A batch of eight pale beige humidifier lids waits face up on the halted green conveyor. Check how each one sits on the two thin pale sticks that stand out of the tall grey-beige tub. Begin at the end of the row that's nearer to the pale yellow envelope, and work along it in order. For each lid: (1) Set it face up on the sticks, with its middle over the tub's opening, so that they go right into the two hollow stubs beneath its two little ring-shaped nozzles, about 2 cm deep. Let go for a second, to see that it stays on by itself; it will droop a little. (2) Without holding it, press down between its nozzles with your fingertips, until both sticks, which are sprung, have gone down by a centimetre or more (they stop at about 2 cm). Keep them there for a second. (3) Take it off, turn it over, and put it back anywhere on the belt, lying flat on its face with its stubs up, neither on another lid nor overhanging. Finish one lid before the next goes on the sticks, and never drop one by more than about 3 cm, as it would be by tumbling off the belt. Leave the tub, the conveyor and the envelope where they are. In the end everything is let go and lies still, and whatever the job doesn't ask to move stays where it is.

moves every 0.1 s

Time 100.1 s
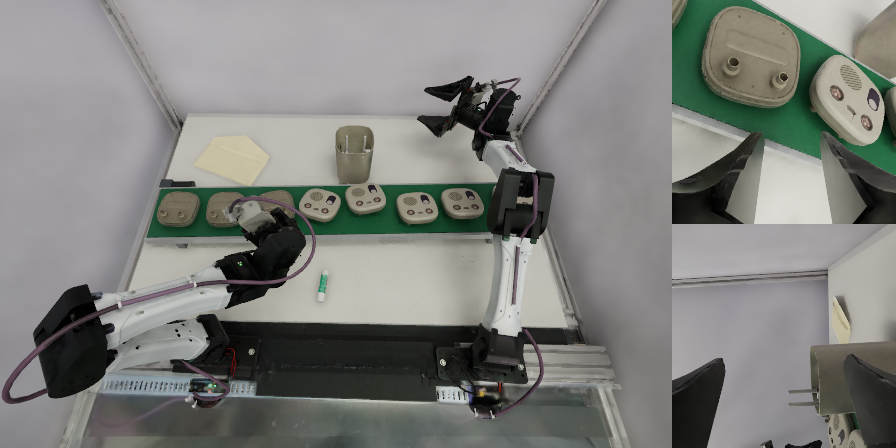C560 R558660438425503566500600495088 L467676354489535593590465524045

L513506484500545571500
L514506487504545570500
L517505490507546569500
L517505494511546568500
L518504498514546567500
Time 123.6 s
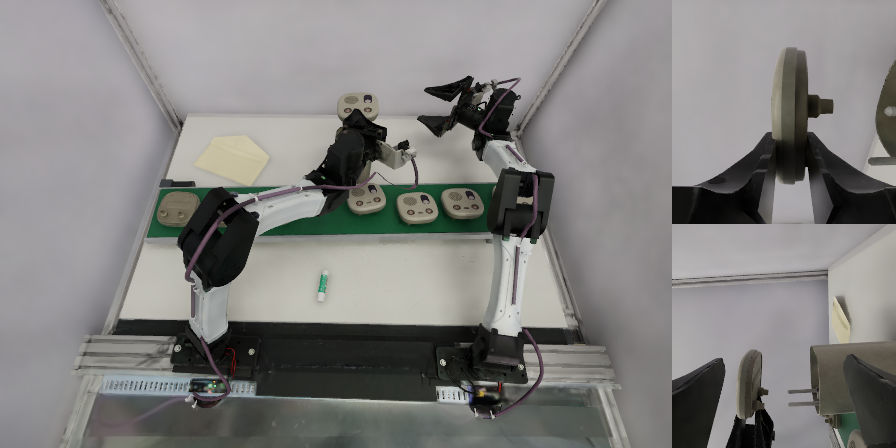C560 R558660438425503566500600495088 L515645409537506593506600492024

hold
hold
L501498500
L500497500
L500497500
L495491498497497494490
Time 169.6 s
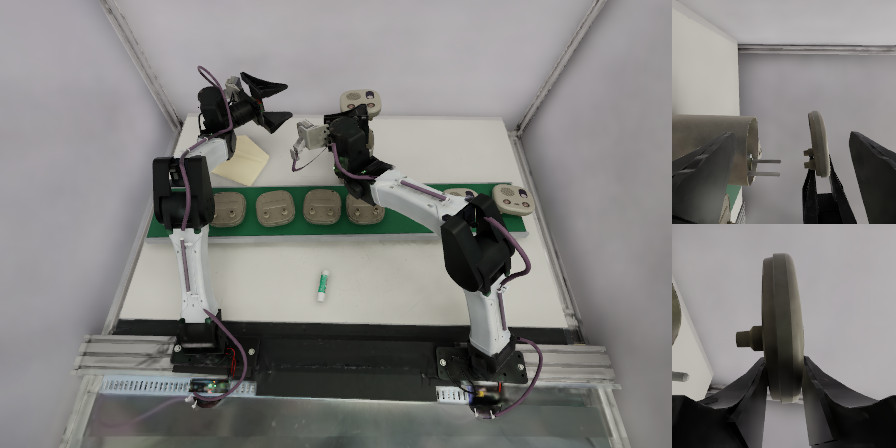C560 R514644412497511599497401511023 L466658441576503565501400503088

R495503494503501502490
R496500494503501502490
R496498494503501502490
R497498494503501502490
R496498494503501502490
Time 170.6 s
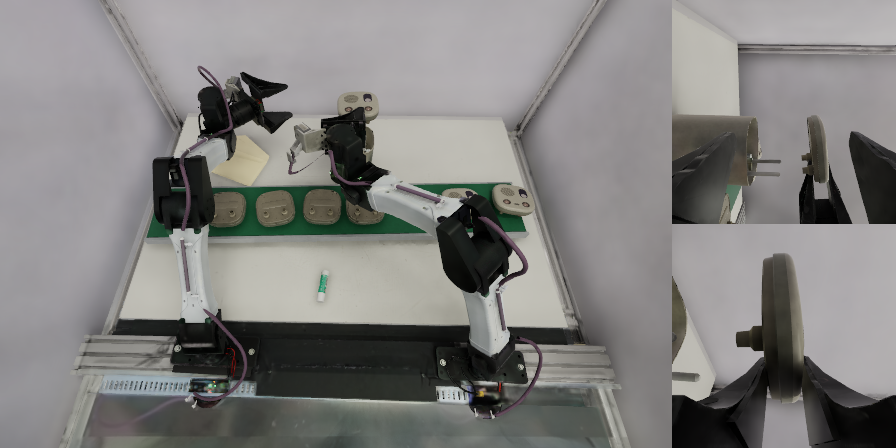C560 R513645411498507600499400507023 L466658441576503565501400503088

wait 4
R500507499
R499514497501501500490
R497520496503501500490
R496521495504502501490
R495514497504501502490
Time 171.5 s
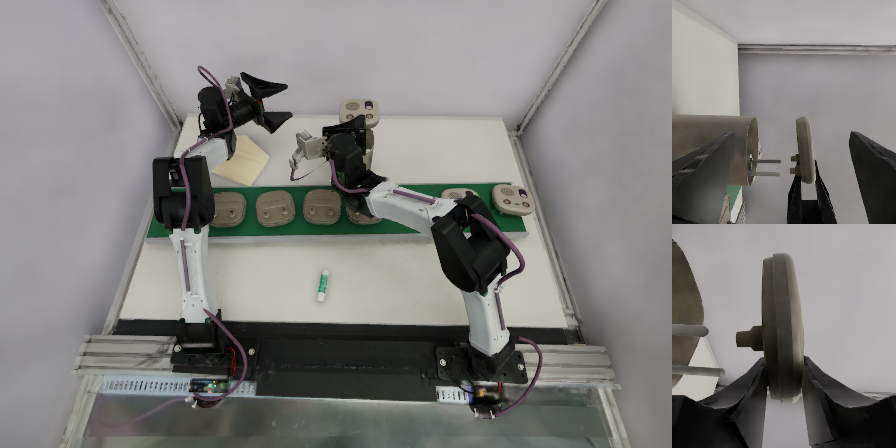C560 R513651410500507600498400507023 L466658441576503565501400503088

R495508498503500502490
R496500499
R498496499
R498498499
R497499499
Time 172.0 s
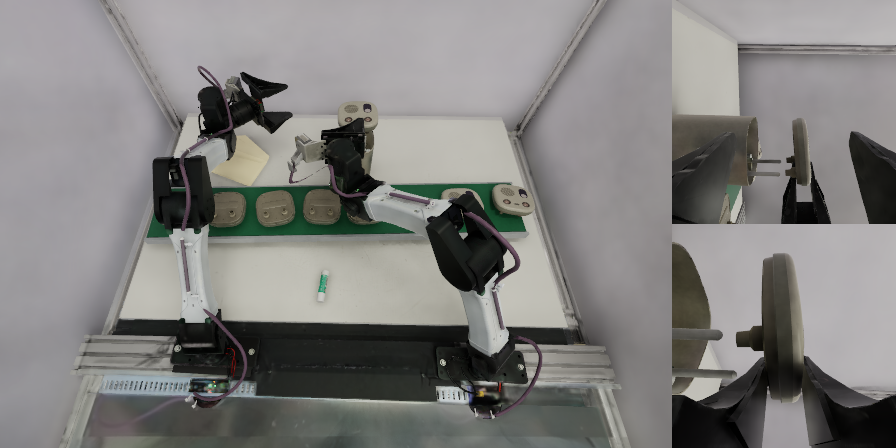C560 R513651409500504600500400504023 L466658441576503565501400503088

R498500499
R498501500
R498505500
R499510500
R499515500
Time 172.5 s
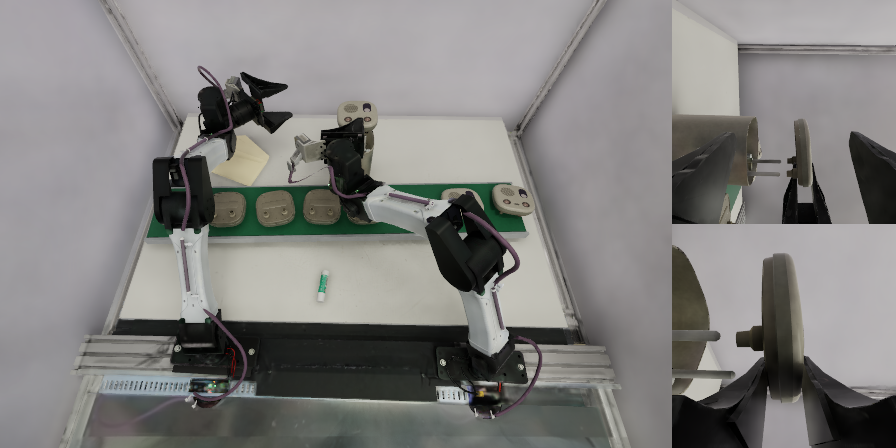C560 R513651409500503600501400503023 L466658441576503565501400503088

R499520500
R499524501
R499524501
R500517501
R500506501
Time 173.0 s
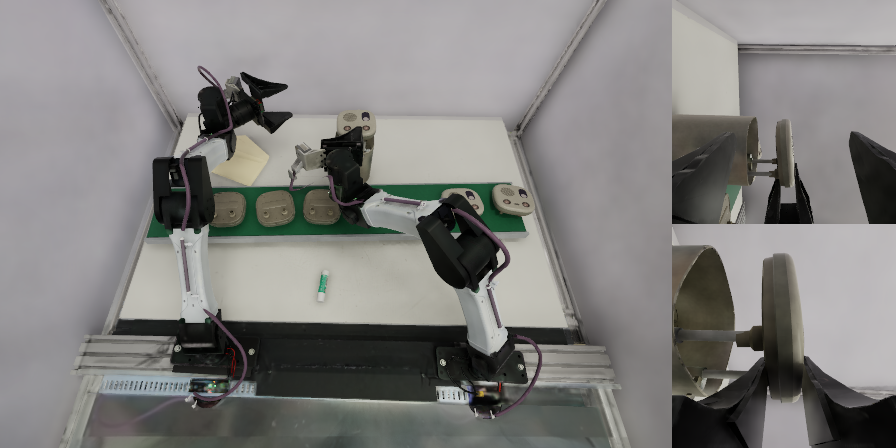C560 R512658409499503600500400503023 L466658441576503565501400503088

hold
hold
hold
hold
R500500501499500499540
R500499501499500499540
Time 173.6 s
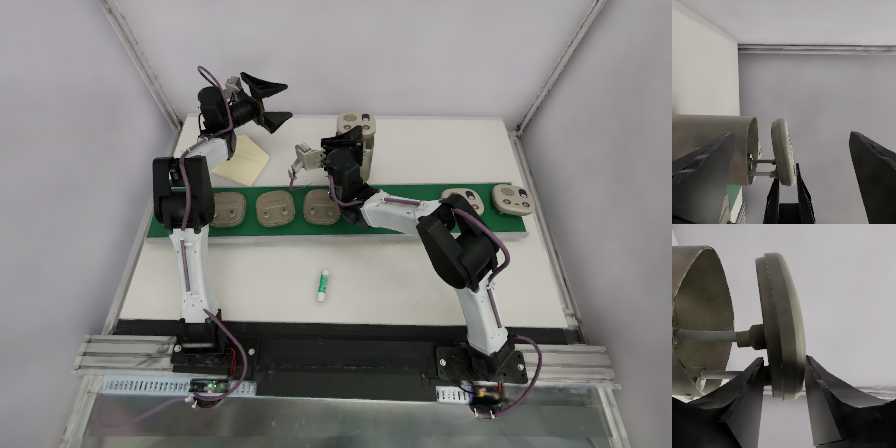C560 R512658409499503600501400503044 L466658441576503565501400503088

R499499496499500499534
R497499491
R497499492
R498499493
R500499495
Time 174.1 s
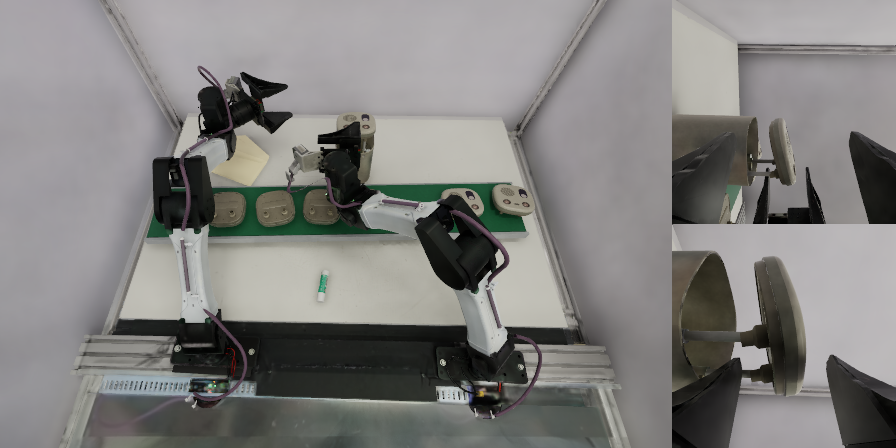C560 R511658408499503600500400503062 L466658441576503565501400503088

R503499496
R504498497
R503498497
R499496487
R494493477
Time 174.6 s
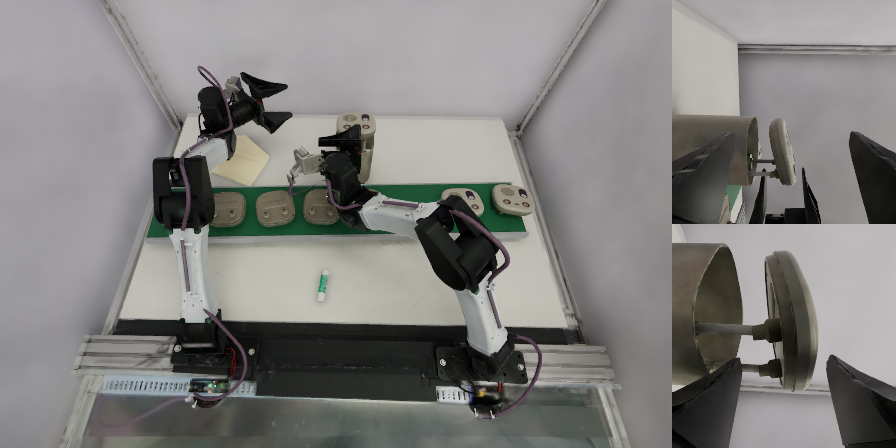C560 R511660406500505600498400505062 L466658441576503565501400503088

R490486468497496501500
R486479465493491502500
R490470477484482501500
R495465490477475500500
R499478509473471497460
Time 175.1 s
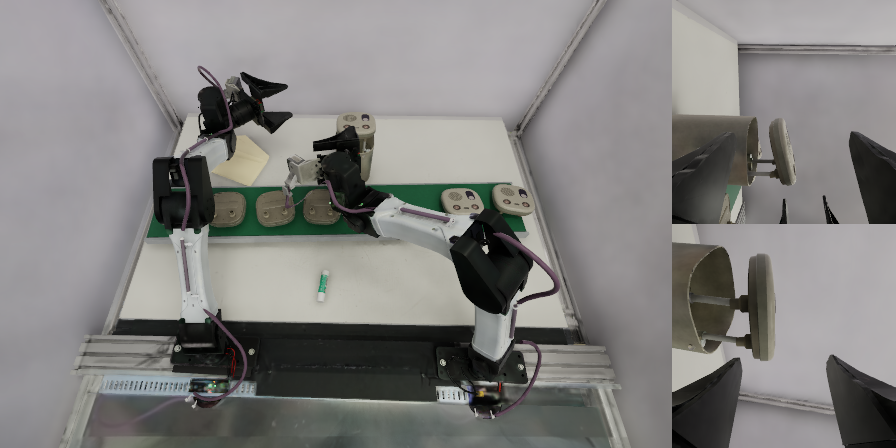C560 R508648396484517597495401516058 L466658441576503565501400503088

R503495525471471495460
R504518534471473492460
R502536534471474490475
R494549528474476489479
R490559523476478489493
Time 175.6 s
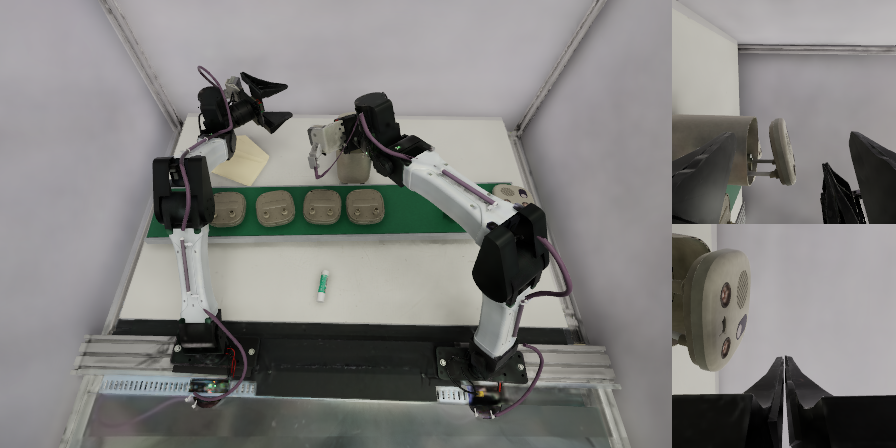C560 R514643408464540584484408537000 L466658441576503565501400503088

R488564513481483491500
R489560506486488494500
R494557498487492496500
R498560494487495496500
R502569490484497495500
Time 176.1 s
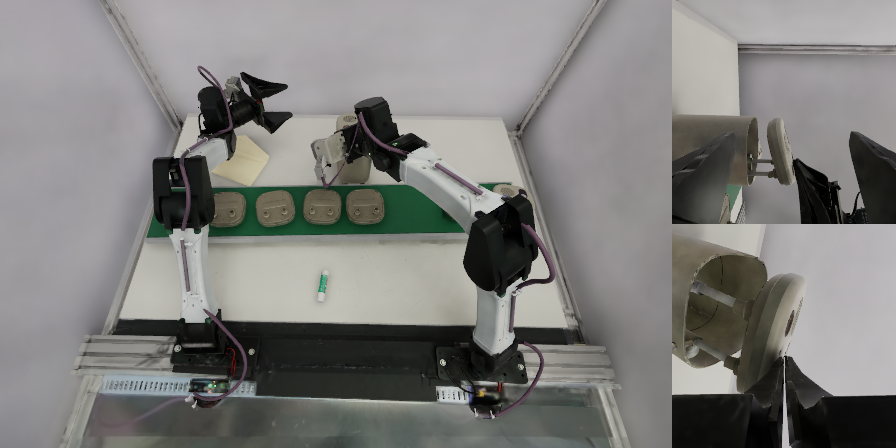C560 R512655409460551576474414544000 L466658441576503565501400503088

R505583485479497493500
R507590481476498492500
R508595478473498491500
R508591479473498491500
R508587479474498491500
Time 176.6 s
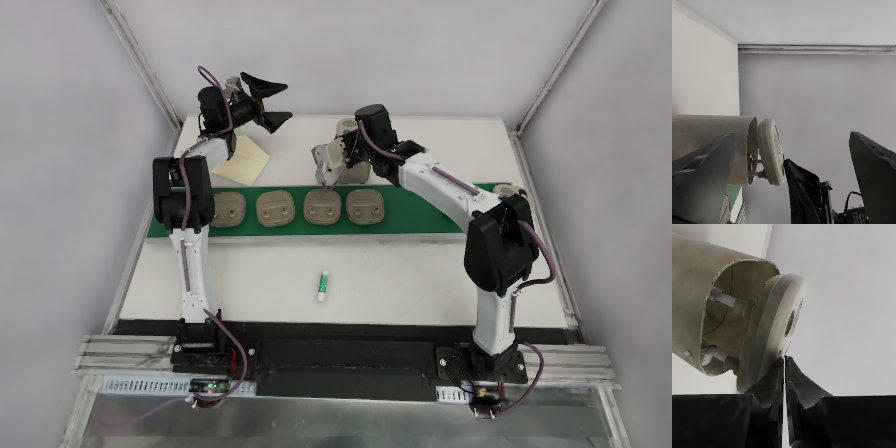C560 R512659409459551576474414544000 L466658441576503565501400503088

R508585479474498491500
R508585479474498491500
R508584479474498491500
R508583479474498491500
R508583479474498491500
R508583479474498491500
R509583480474498491500
R508583479474498491500
R508583479474498491500
R508583479474498491500
R508583479474498491500
R508583479474498491500
R508583479474498491500
R508583479474498491500
R507571481477498493500
R506560483480498494500
R504531488488498498500
R501503493495497501500
R499476498502497505500
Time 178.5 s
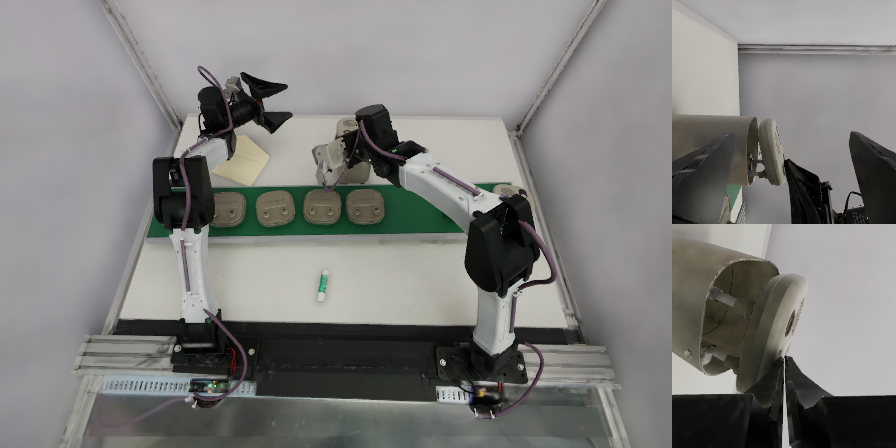C560 R512658409459551576475414544000 L466658441576503565501400503088

R496452502508497507500
R497438500508498507500
R498426499507498507500
R498437475512502511500
R498457451515506515500
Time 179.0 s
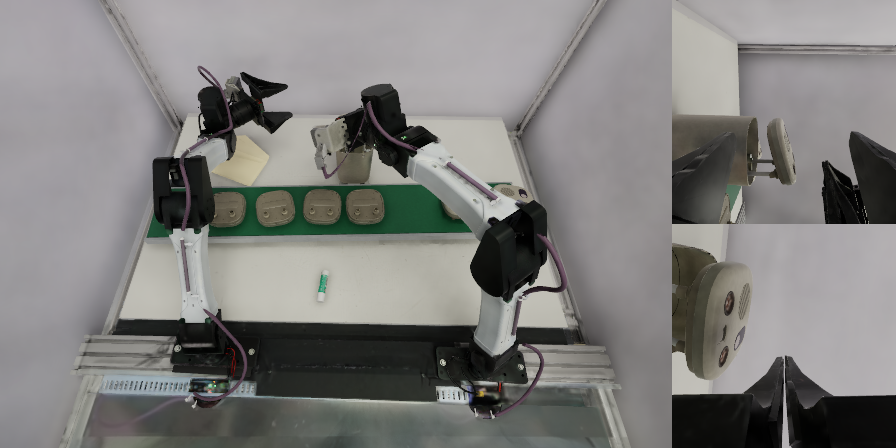C560 R513641406456541580480409536000 L466658441576503565501400503088

R499502449515510515540
R492526464516513516540
R493535493515514515540
R499541509512515513513
R502523520510512511509
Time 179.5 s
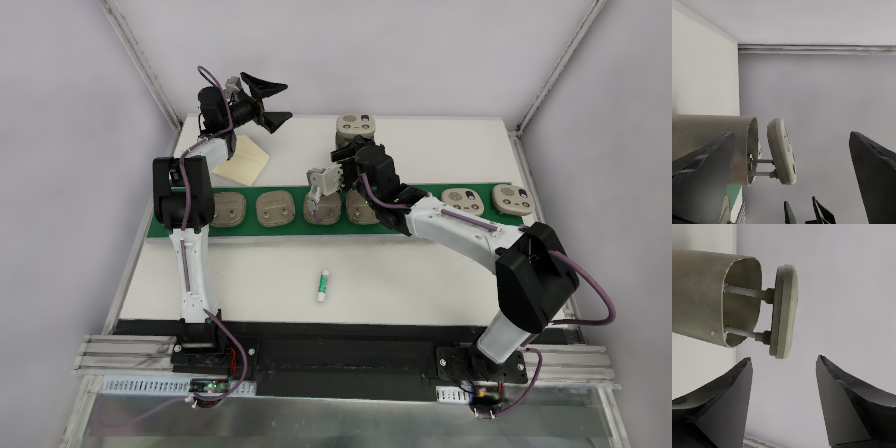C560 R512654391462528588491404527048 L466658441576503565501400503088

R500511524508508509500
R498504525506505507500
R498504524504502506500
R498503521503502505500
R499501518502502505500
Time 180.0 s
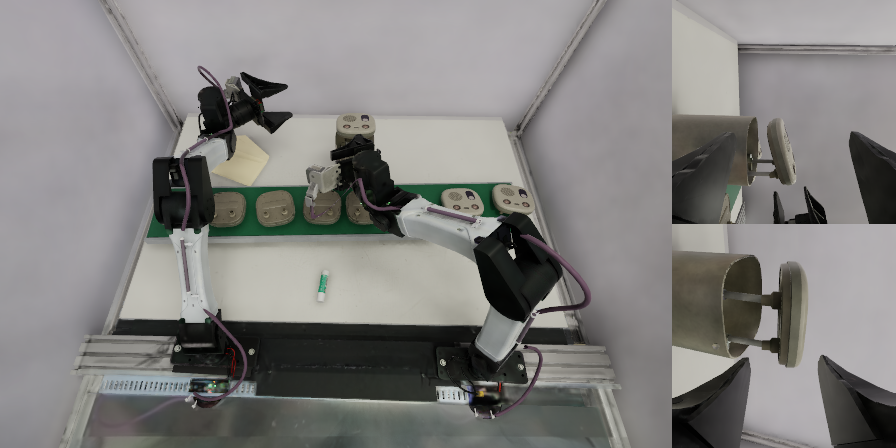C560 R512657396465523591495403523050 L466658441576503565501400503088

R497498514502501505500
R496498512502500505500
R496499511502500504500
R496501511501500504500
R497503516501500503500
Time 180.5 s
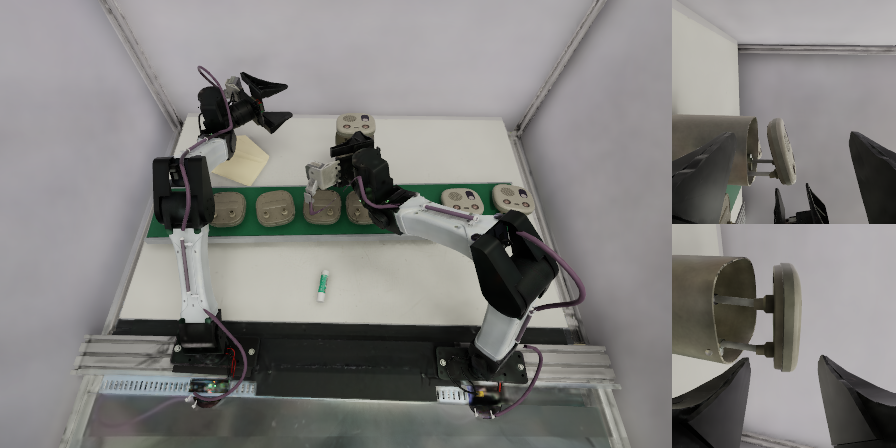C560 R511656398466521592497402521050 L466658441576503565501400503088

R497504519
R498504521
R497504521
R496504520
R496504520500497501500
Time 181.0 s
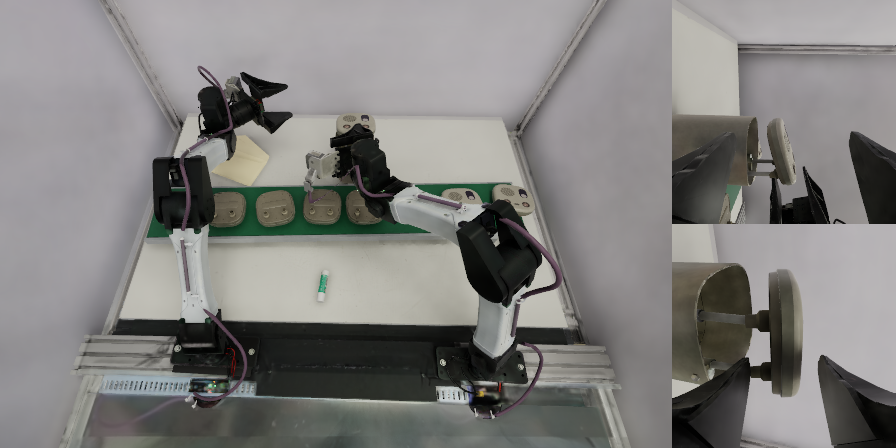C560 R511658406467520592499402521050 L466658441576503565501400503088

R497504513
R497503507
R497501501500498500462
R495500500500498500462
R496500500500498500471
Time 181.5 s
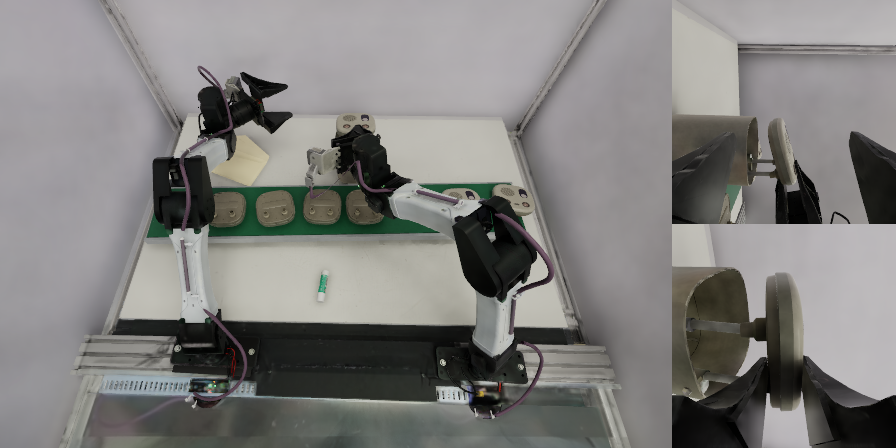C560 R511658409466519592500402520023 L466658441576503565501400503088

R496502499499498499489
R496502499499498499489
R496502499499498499489
R496502499
R497502499
R497494499502498501490
R497486499504499502490
R498472498508499505490
R498460498511499507490
R499454498513499507490
R500448497514499507490
R500448497514499507490
R500448497514499507490
R500449497514499507490
R500449497514499508490
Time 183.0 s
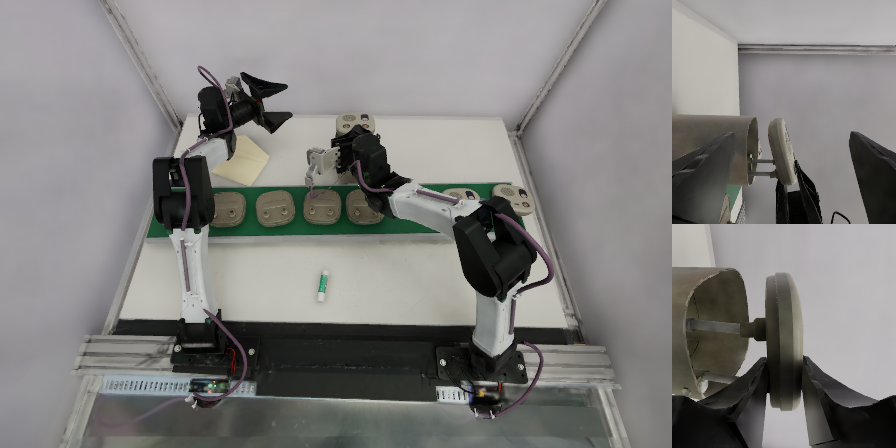C560 R511657409465519592500402520023 L466658441576503565501400503088

R500450498513499508490
R501455497512500507490
R502466498509501505490
R504484499504502503490
R504506502
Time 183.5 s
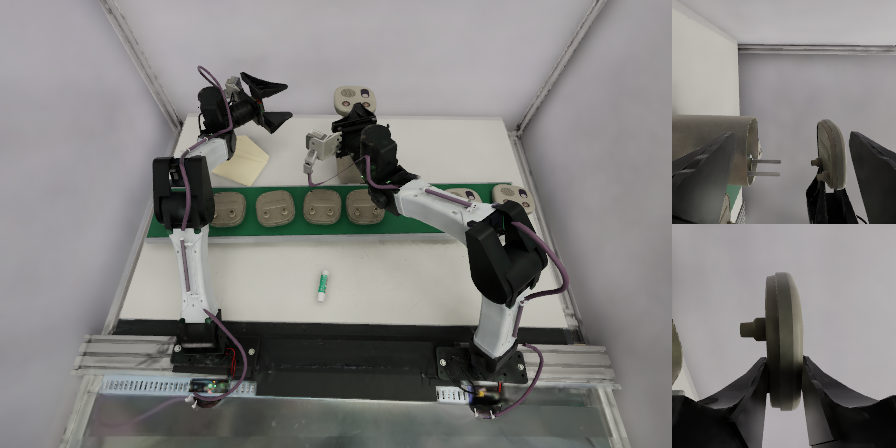C560 R510639409462500593509401504023 L466658441576503565501400503088

R503521503495502497490
R502524503494502496490
R501524502494501496490
R501523502494501496490
R501521502495501497490
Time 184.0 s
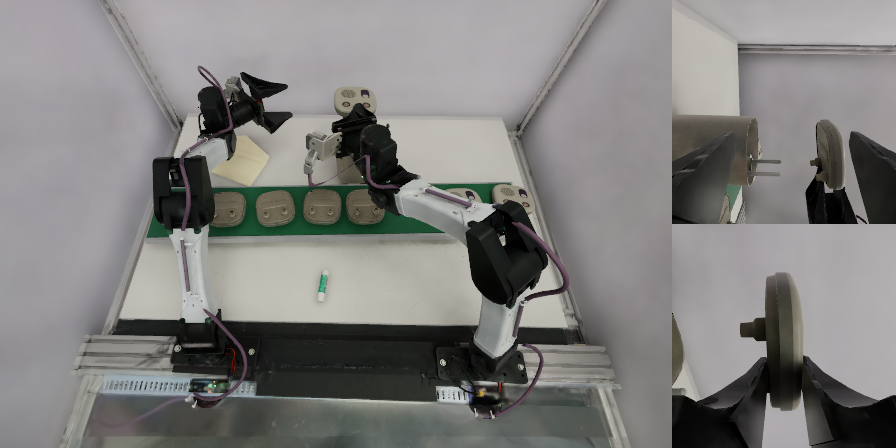C560 R510640408462502593508400505023 L466658441576503565501400503088

R500518502496501498490
R500516502497501498490
R499514501
R500510501
R500505500
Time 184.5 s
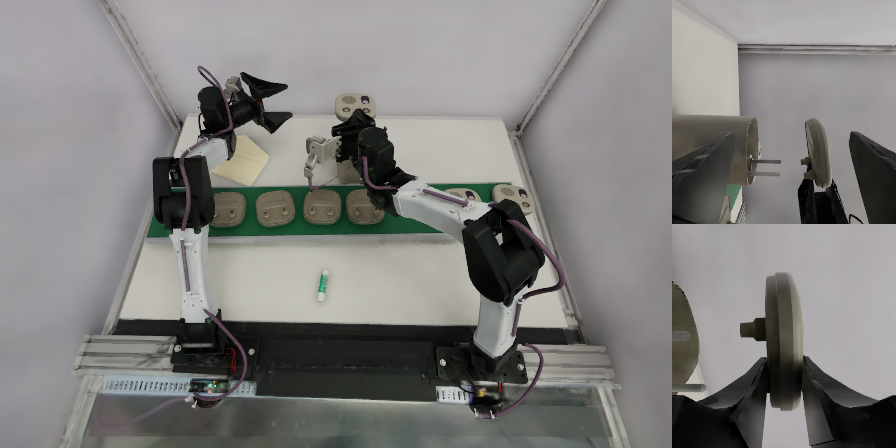C560 R511645409464506593506401509023 L466658441576503565501400503088

hold
R500497499
R500498500
R506494495497502508490
R511490491493505515490
R524484481487511530490
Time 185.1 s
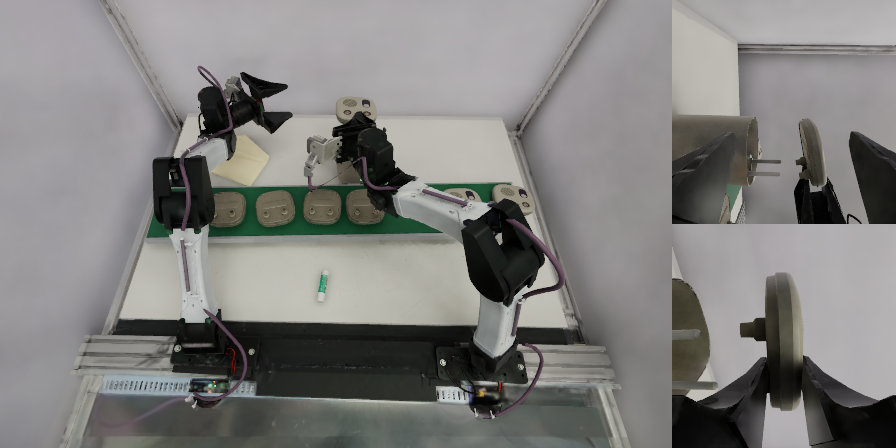C560 R512648409466509593511402514023 L466658441576503565501400503088

R535474472482517543490
R544463463481522556490
R548458458482527565490
R548467457483530569490
R546484458483531570490
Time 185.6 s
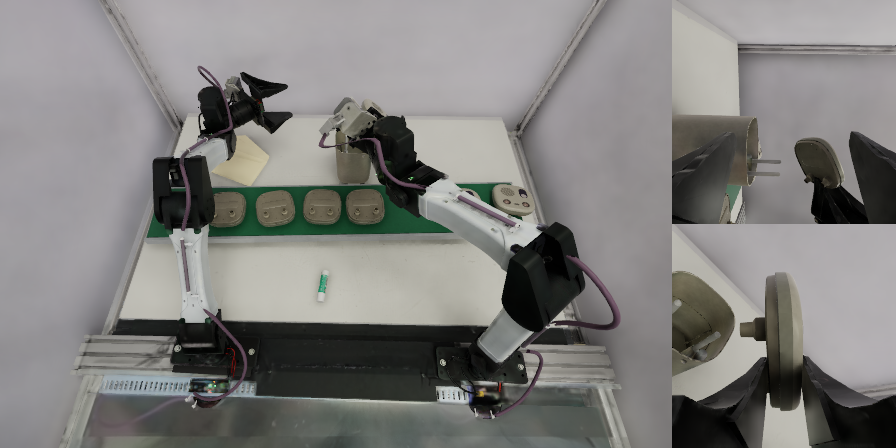C560 R525639397484515598570432522023 L466658441576503565501400503088

R543500459484532570490
R543509460486534570490
R544518460489537570490
R543521460492539570490
R540525461496540569490
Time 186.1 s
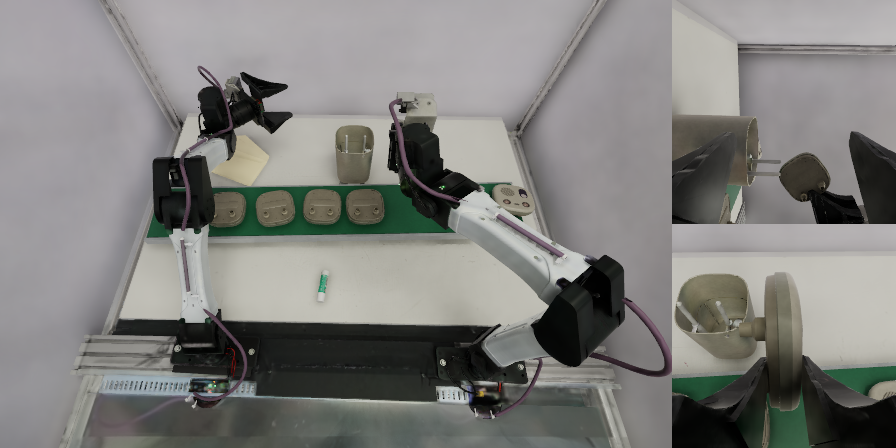C560 R537644383507529596599506491023 L466658441576503565501400503088

R538528462499542569490
R536533463503544568490
R535538464506546567490
R531543469509545562490
R527545473511544558490
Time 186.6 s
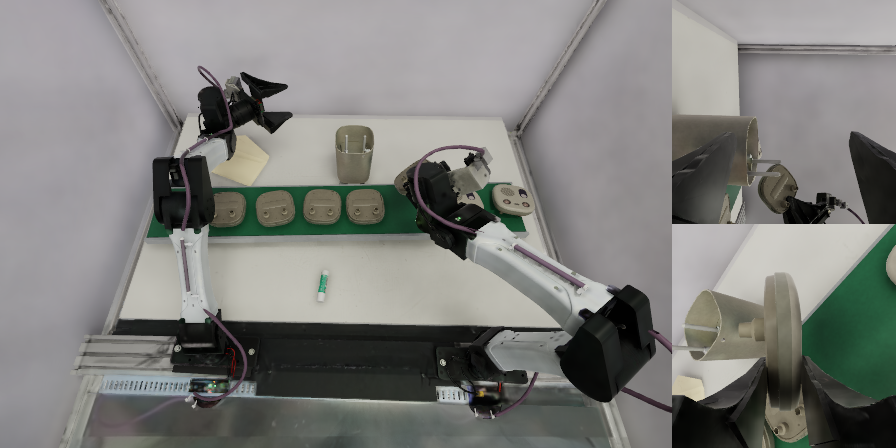C560 R548661370526543587555567450023 L466658441576503565501400503088

R515537489510534542490
R504526503509524528490
R497512512507515516490
R496509514505509508490
R497507511504506503490
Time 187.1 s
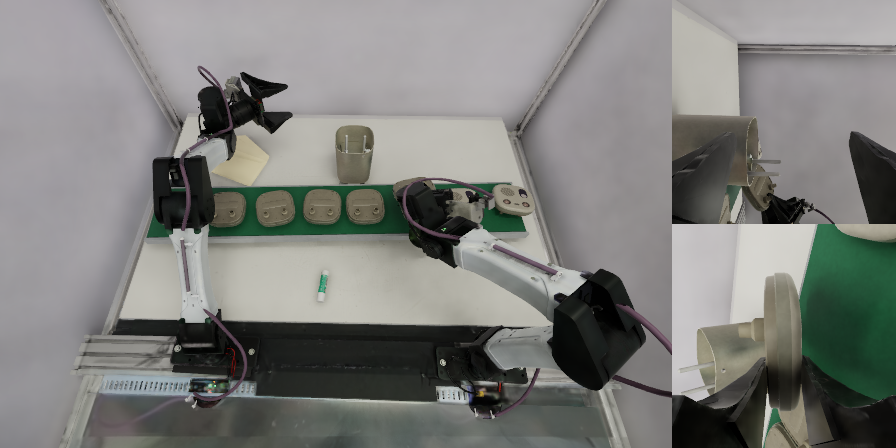C560 R548672371533548582520581445023 L466658441576503565501400503088

R497503510504504501490
R499500507503504500490
R501499503502503499490
R502497501502503499490
R503495500502503499490
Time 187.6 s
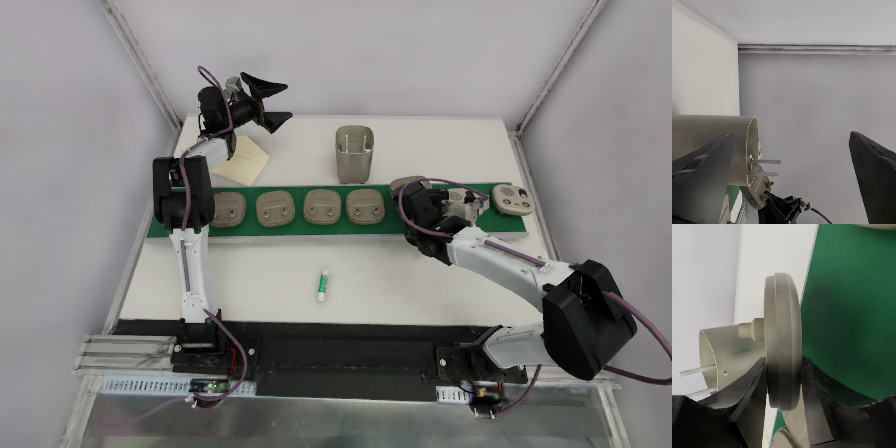C560 R547673373532547582518582446023 L466658441576503565501400503088

R503496500501503498490
R504496500501503498490
R504497500501502498490
R503498500
R502498500
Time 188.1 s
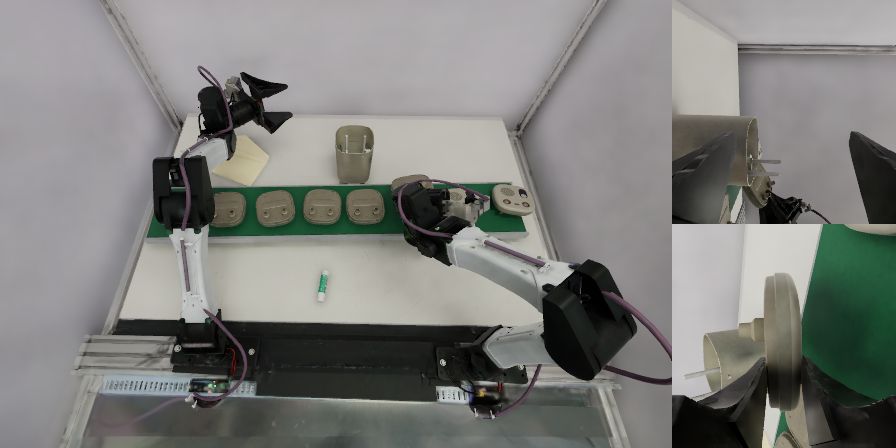C560 R548673373535545582518583447023 L466658441576503565501400503088

hold
hold
hold
hold
R499507500
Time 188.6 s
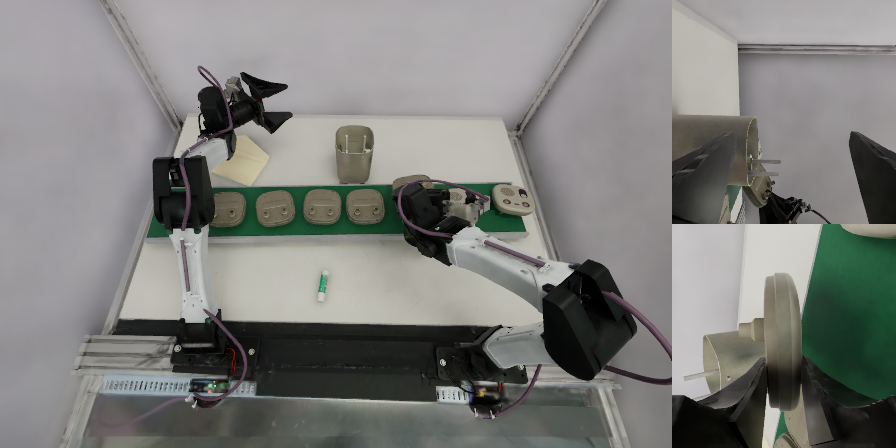C560 R548673373535545582518583447023 L466658441576503565501400503088

R499515500
R499525500
R500534500
R500535497500500500522
R500528497501500501522
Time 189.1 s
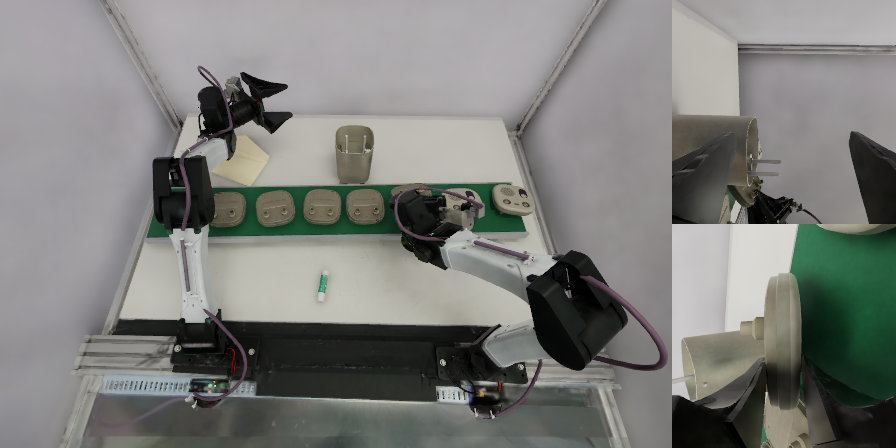C560 R548681373536546581519582446034 L466658441576503565501400503088

R499518496503499502519
R499517494
R500518489
R500517486
R500514478
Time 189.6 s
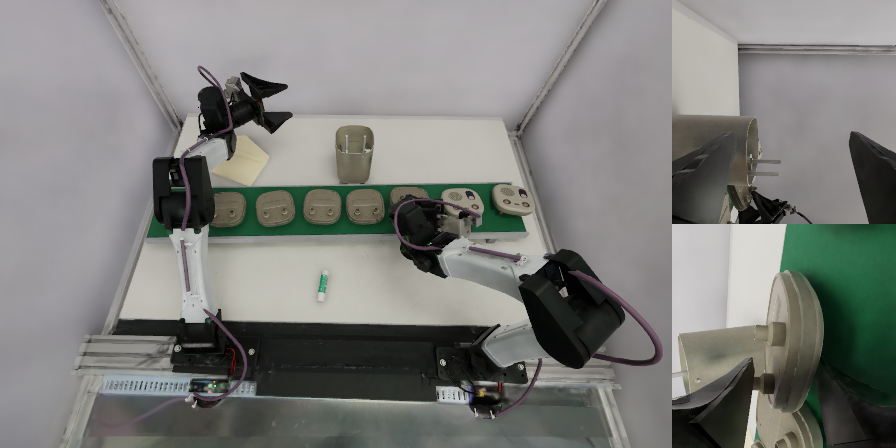C560 R547684371535544583518584449044 L466658441576503565501400503088

R502510471
R507503470497495495500
R514498471496491489500
R525494478493479474500
R530495481490467460500
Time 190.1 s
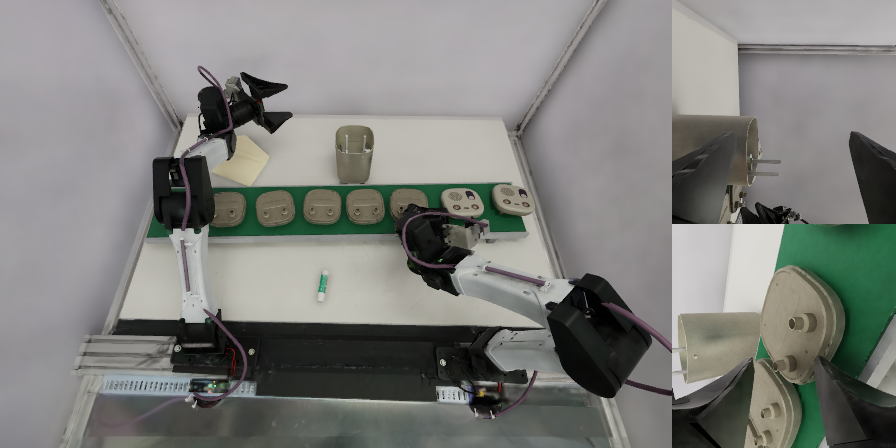C560 R550681362530540586530582451044 L466658441576503565501400503088

R532497485489458448500
R528497487490451441500
R520500487492445436500
R517503486494442432500
R516504486498441430500
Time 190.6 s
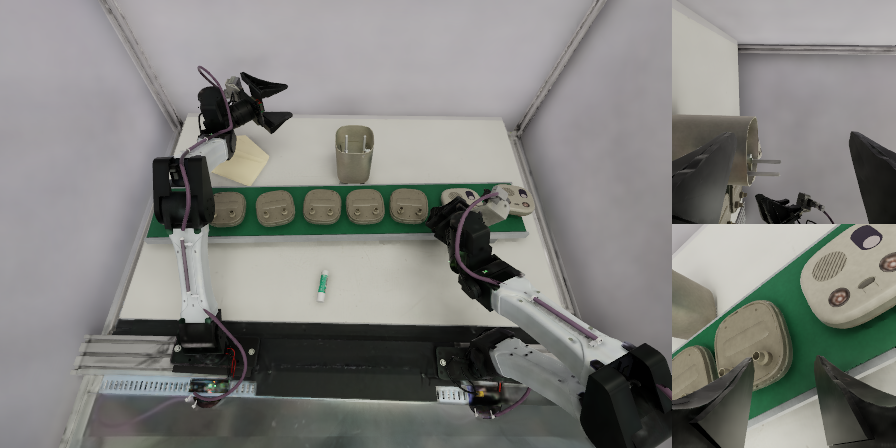C560 R564676359514534593586543471044 L466658441576503565501400503088

R514503486502439429500
R511504486508438428500
R508505486512438428500
R504508486517438429500
R500508486522438431500
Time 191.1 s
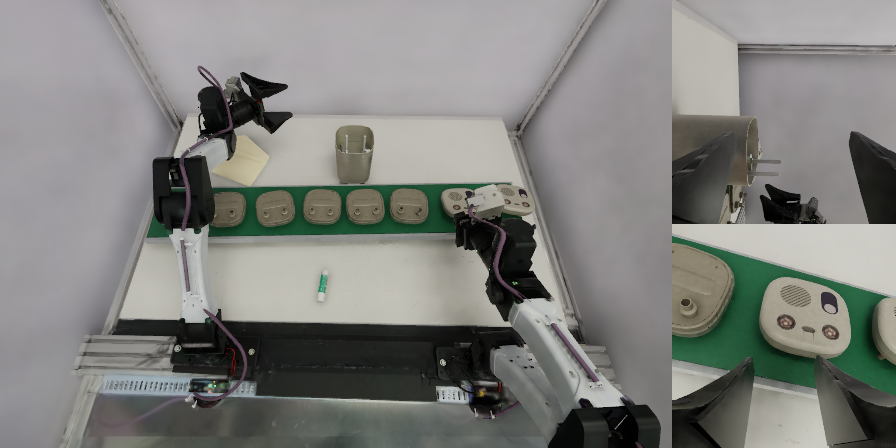C560 R577676356486529595593471523044 L466658441576503565501400503088

R496508486527439433500
R493507487532439436500
R488505487538440440500
R485506487541440444500
R485508494537449456500
